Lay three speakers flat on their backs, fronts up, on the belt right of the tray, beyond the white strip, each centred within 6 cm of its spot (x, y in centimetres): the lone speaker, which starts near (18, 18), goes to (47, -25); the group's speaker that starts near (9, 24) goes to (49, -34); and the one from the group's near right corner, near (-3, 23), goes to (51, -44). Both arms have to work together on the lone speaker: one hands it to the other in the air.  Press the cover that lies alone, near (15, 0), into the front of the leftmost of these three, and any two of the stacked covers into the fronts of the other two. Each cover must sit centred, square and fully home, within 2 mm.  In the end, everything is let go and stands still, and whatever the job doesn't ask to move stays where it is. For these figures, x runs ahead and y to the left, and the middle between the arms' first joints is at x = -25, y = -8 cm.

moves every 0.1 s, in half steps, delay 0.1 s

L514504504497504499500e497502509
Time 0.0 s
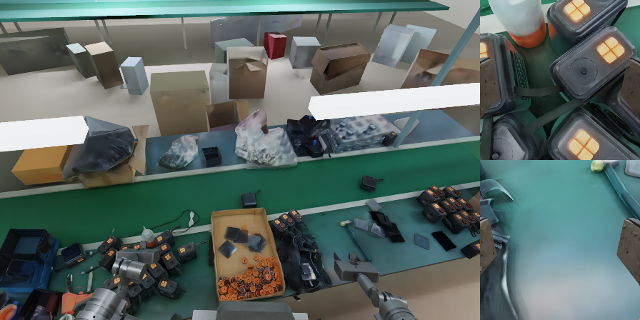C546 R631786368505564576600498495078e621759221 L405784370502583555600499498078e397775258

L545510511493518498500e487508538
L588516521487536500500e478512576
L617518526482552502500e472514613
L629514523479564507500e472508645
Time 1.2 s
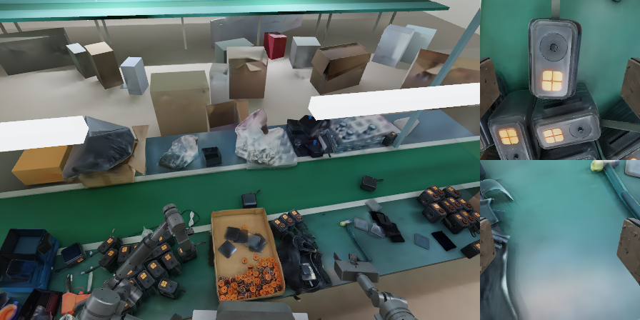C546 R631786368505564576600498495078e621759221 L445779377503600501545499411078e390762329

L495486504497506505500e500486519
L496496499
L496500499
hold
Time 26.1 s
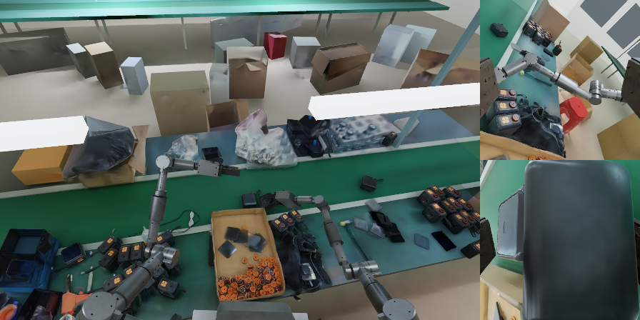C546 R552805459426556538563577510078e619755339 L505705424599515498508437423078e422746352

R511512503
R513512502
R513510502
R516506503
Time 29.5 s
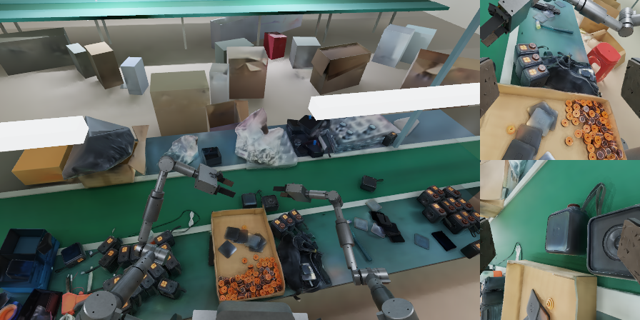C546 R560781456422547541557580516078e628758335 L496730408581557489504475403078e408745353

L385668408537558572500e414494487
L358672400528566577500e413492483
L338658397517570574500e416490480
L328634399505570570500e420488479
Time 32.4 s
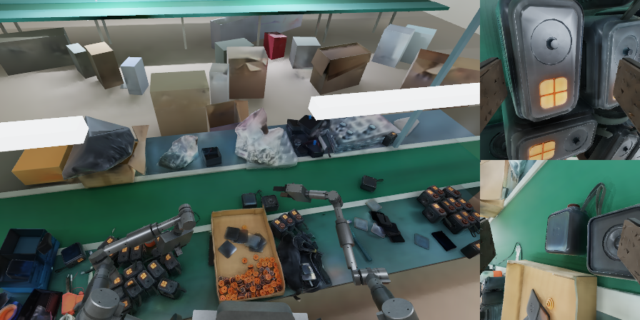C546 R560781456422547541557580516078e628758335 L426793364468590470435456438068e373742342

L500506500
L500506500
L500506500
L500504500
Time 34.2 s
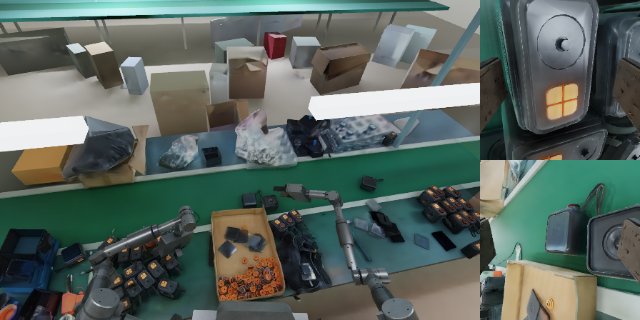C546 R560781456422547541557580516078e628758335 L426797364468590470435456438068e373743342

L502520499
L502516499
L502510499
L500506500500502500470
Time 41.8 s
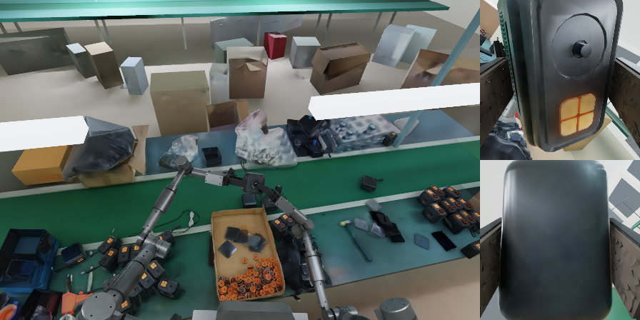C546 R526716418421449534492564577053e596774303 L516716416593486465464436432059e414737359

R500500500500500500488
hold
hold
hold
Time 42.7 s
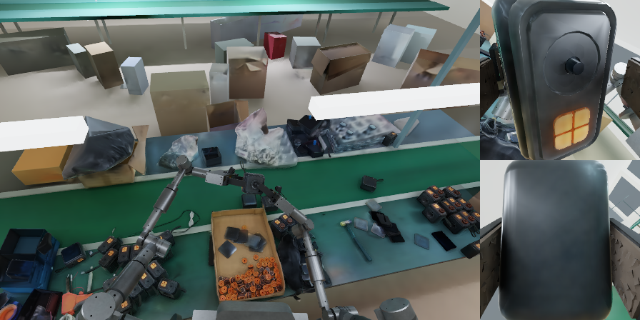C546 R526717418421450534492564576053e596774303 L516714416592485465464437432078e414736359

hold
hold
L488490508
L477480513
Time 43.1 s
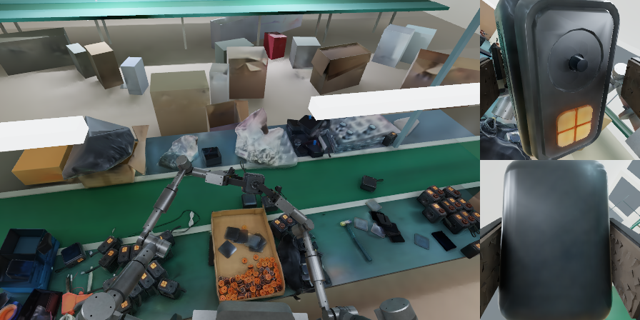C546 R526717418421449534492564576053e596774303 L516715416592486464464436432078e414735360

L461468523
L446456529
L453460525
L466470519
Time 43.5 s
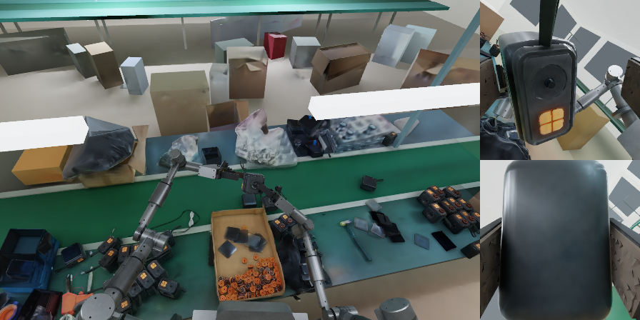C546 R526717418421449534492564576053e596774303 L506707422592486465464436432078e411730363

L484486509
L497494503
hold
hold
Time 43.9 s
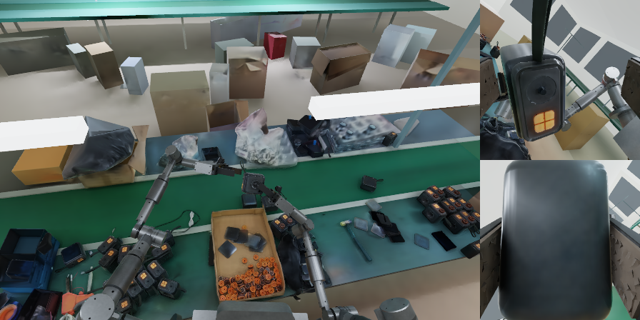C546 R526717418421449534492564576053e597774305 L504705423592486464464436432078e410728364

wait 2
R496512508496498495490e507498508
R488550529490494482490e523496528
R489600558479492467490e546488553
R504642587469492453490e565480574
R536672608462496445490e578466589
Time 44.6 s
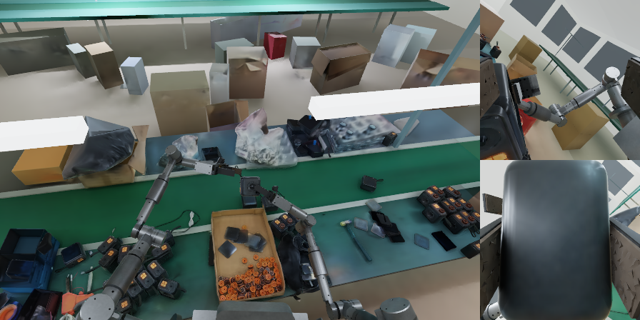C546 R523737428410474534503576565053e605771314 L504705423592486464464436432078e410728364

R585682624456502438490e587452597
R635678630451512438490e589440596
R676658628451522442490e588432588
R698624612455528449490e580430576
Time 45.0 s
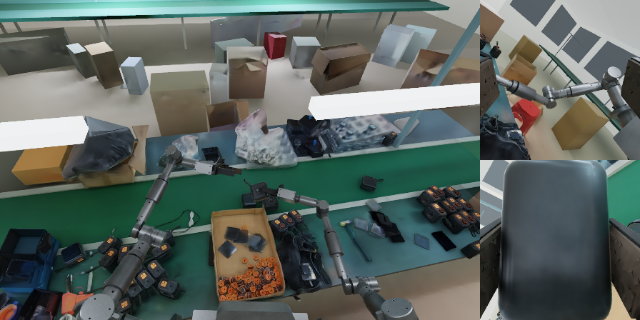C546 R550776454413528541543585532053e622761331 L504705423592486464464436432078e410728364

R695588588460530460490e569432560
R664556562470526472490e553446542
R601526534485516484490e528468523
R540508513496506493490e511488507
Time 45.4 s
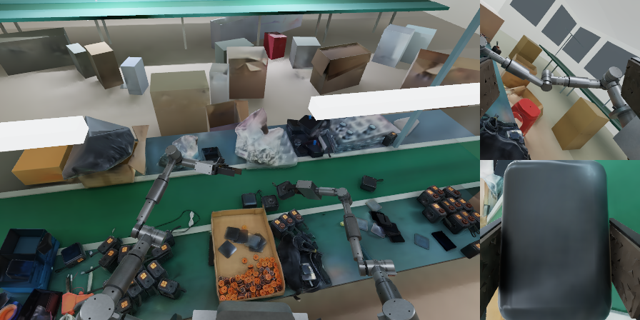C546 R583789468430555546564577504053e633750341 L504705423592486464464436432078e410728364

R507500502
hold
hold
hold
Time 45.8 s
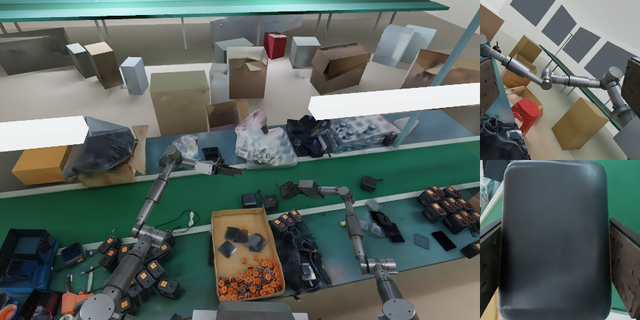C546 R584790468431556546564576503053e634749342 L504705423592486464464436432078e410728364

hold
R498506501
R497512499
R497518497
R497522497
R497526497
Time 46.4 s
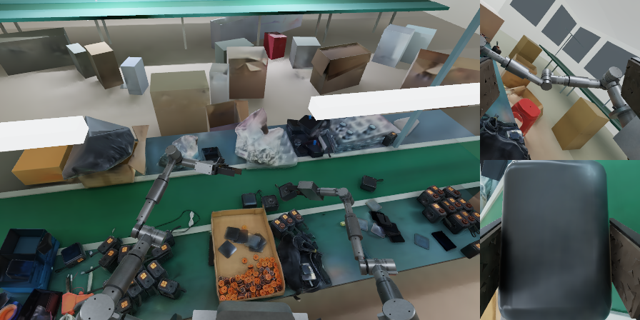C546 R583793467431556545564577503053e633750341 L504705423592486464464436432078e410728364

R497526497
R494526495
R494524495
R497524497
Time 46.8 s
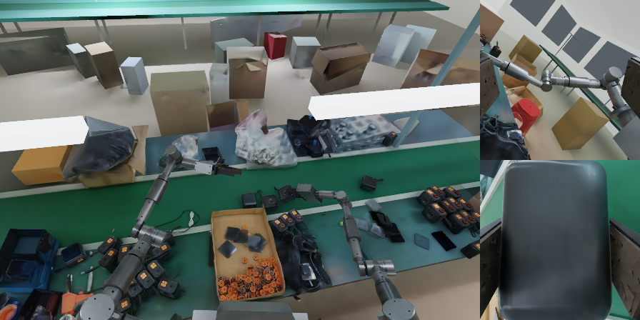C546 R582799466431556545564577503053e632751341 L504705423592486464464436432078e410728364

R497526497
R497524497
R497520497
R499514498
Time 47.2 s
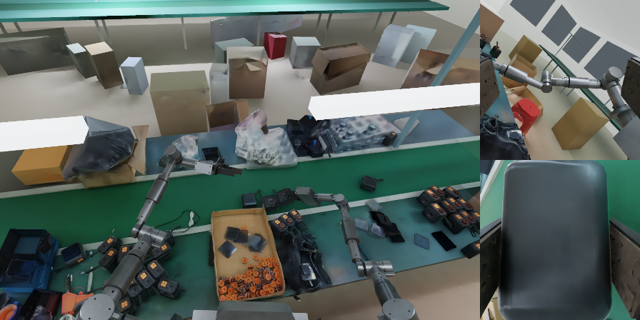C546 R582804466431556545564577503053e631752340 L504705423592486464464436432078e410728364

R500510500
R500504500500500500526
R500500500500500500526
R498500501500500500512
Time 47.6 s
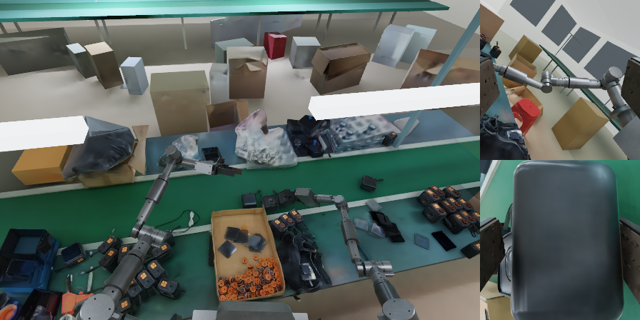C546 R582805466431556546564577503078e631752340 L504705423592486464464436432078e410728364

R500500500
hold
hold
R503504501
R504506501
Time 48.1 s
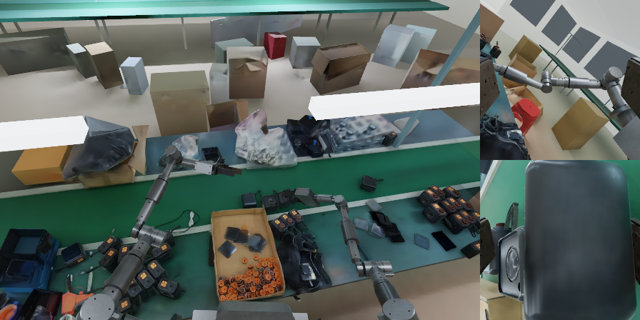C546 R581805466431556546564577503078e631752340 L504705423592486464464436432078e410728364

R506508500
R511512501
R513510502
R515510502
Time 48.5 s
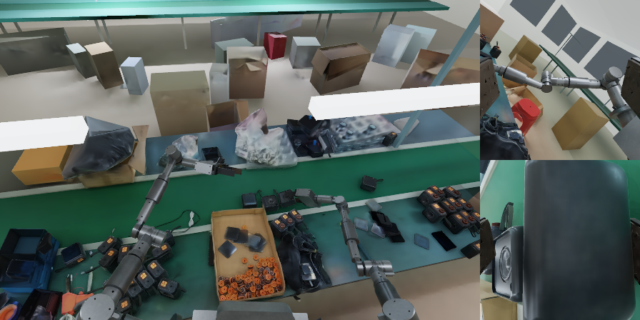C546 R584807466431556545564577503078e631751341 L504705423592486464464436432078e410728364

R517506501
R519502500
R521500502
R523500501
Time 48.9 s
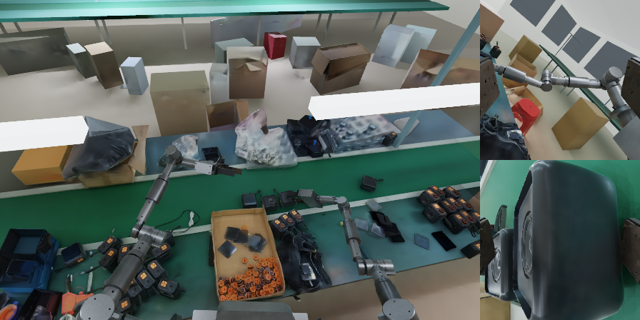C546 R588808466431556546564577503078e632750342 L504705423592486464464436432078e410728364

R523498501
R521498502
R518500503
R515500502
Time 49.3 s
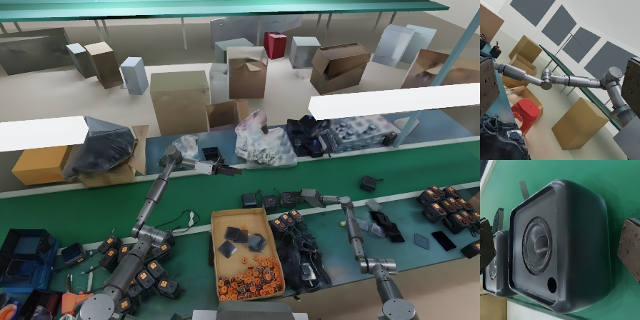C546 R592808467431556546564577503078e634749342 L504705423592486464464436432078e410728364

R506490500
R502480499
R500462500
R502446499
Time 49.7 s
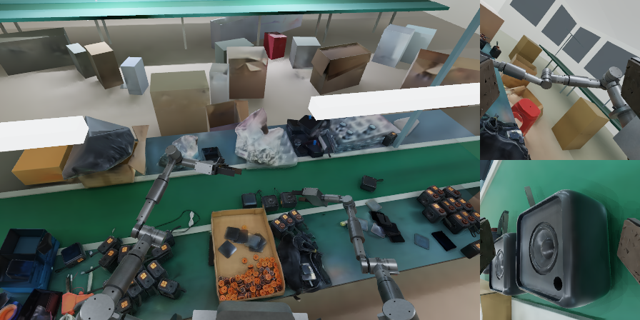C546 R593803467431555546563577503078e635749342 L504705423592486464464436432078e410728364

R501440497
R496436495503500501500
R482434483508498506500
R472432471512498511500
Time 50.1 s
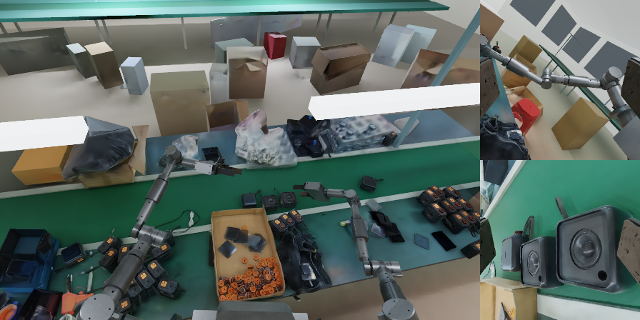C546 R591788466430553547562578506078e638751338 L504705423592486464464436432078e410728364

R472454471510498512500
R478470477509498510500
R490486488504498505500
R499498496
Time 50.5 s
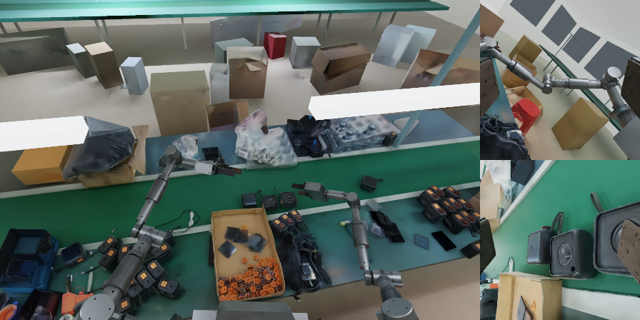C546 R586781461425545549557582511078e638756333 L504705423592486464464436432078e410728364

R500498500
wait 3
L497504499503500501500e497502499
L492516494506500506500e491506497
L486532488509500514500e481512493
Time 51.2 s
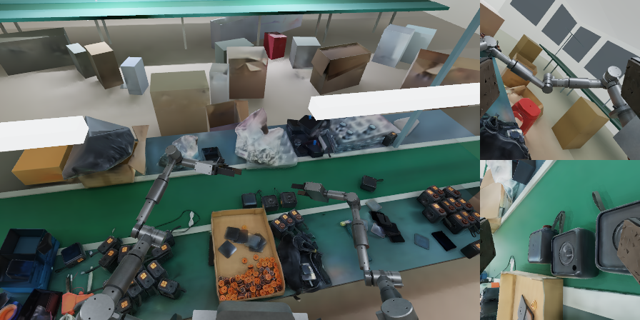C546 R586781461425545549557582511078e638756333 L504706422592488464465437431078e409728363

L477546480512500519500e474516489
L469564474518502524500e466522485
L463580470520502529500e459524481
L455590464521502535500e451528478
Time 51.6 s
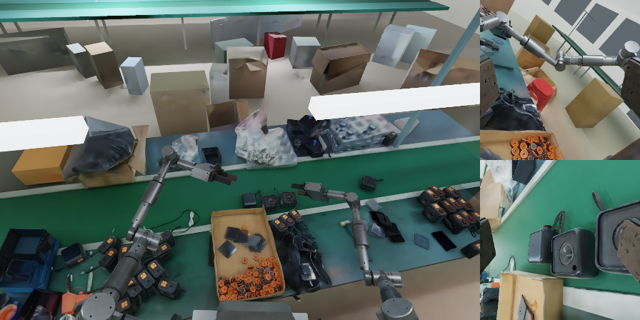C546 R586781461425545549557582511078e638756333 L498718417592509463475441423078e402732361

L446604456525502540500e445530471
L438614450526504544500e441532466
L430622444528506548500e440530462
L425620440526508549500e439530458
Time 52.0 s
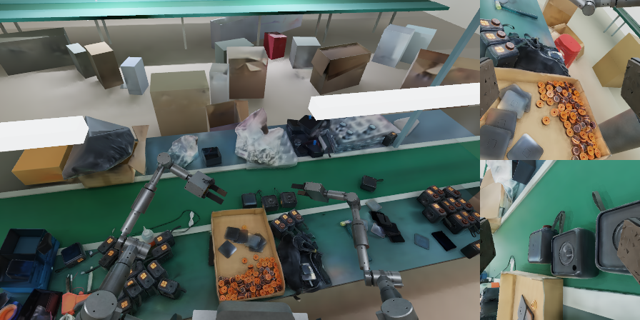C546 R586781461425545549557582511078e638756333 L486741407583544465489452413078e391738354

L416624432526508550500e435528453
L412618427526510549500e434526449
L408614420526512550500e433522446
L411600415526514549500e439520444
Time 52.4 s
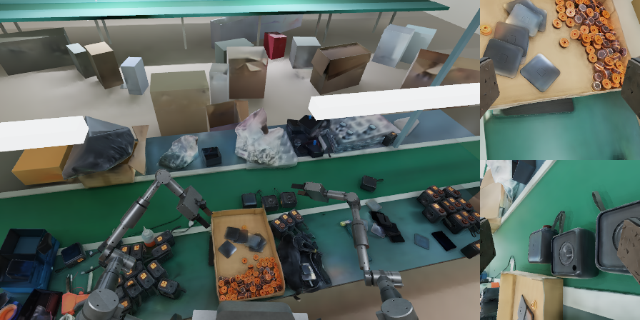C546 R586781461425545549557582511078e638756333 L468766391557577473497468405078e377743344

L409592409524516545500e437516440
L412580406523518541500e439512437
L415566403522518537500e443508438
L423552400519518534500e446504439
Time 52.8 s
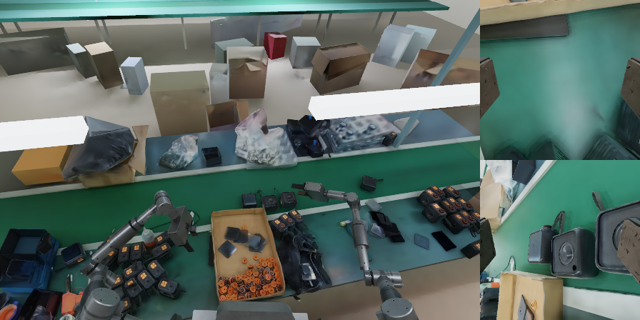C546 R586781461425545549557582511078e638756333 L450783372528595484492485401078e365746332

L432540402517518528500e451500442
L441528405516518524500e456498445
L449516409512518519500e461496449
L455508418511516515500e464496452
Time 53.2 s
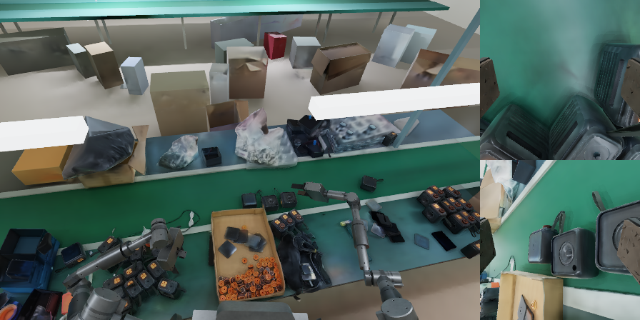C546 R586781461425545549557582511078e638756333 L437788352508599493481495402078e356746321

L465502427510514512500e470494457
L472498437507512508500e474494464
L479496452506508505500e481494472
L487496464503506503500e485496479
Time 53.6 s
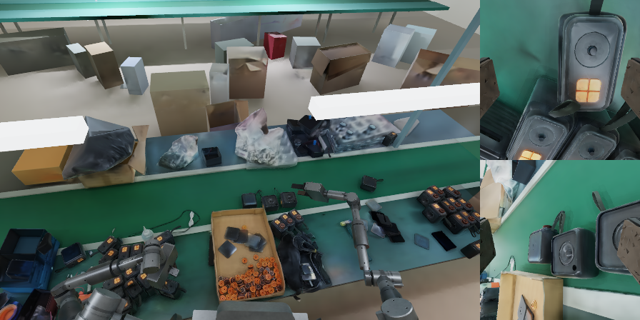C546 R586781461425545549557582511078e638756333 L431788339502600499472500404078e351745314

L491498478e493498490
L498500492e496498495
hold
hold
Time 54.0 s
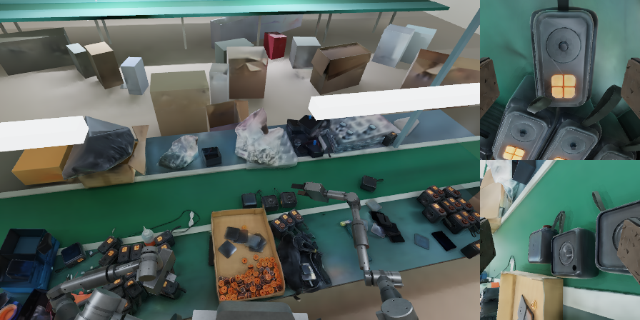C546 R586781461425545549557582511078e638756333 L430788337501600499471499404078e349745312

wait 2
L499506498502500499494
L499512498502500499494
L497518497
L497524499
L497526499
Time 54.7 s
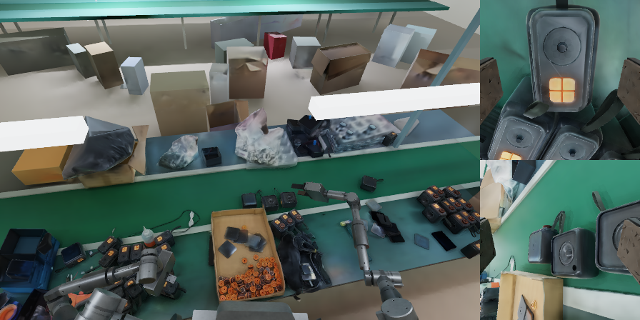C546 R586781461425545549557582511078e638756333 L430791336501600500471501404073e348744310

L497524499
L499524498
L499526498
L499526498
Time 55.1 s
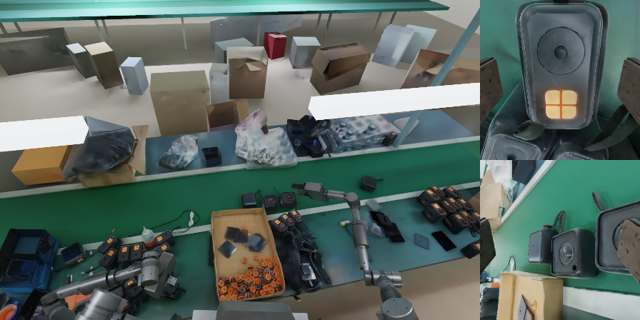C546 R586781461425545549557582511078e638756333 L430796336501600500471501404073e347744307

L499526498
L500522500
L500516500
L500508500498500501465
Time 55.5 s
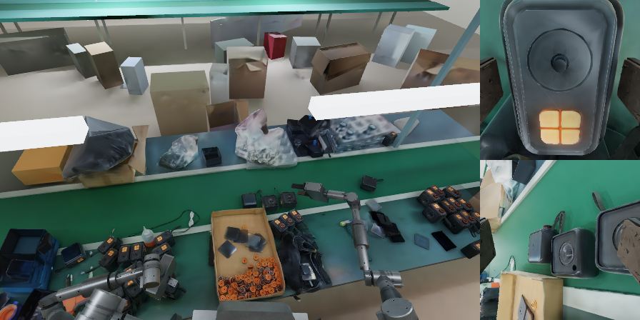C546 R586781461425545549557582511078e638756333 L430801336501600500471501404073e346745305

L499502498498500501465
L500500500500500500483
L500500500500500500486
L500500500500500500486
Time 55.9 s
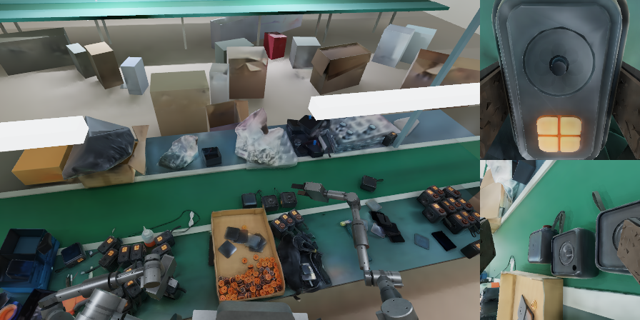C546 R586781461425545549557582511078e638756333 L429802336501600500472500404053e347745305

L500500500500500500486
L501492497
L503484497
L511468501499498498490
L519452507498496494490
L534442523494494487490
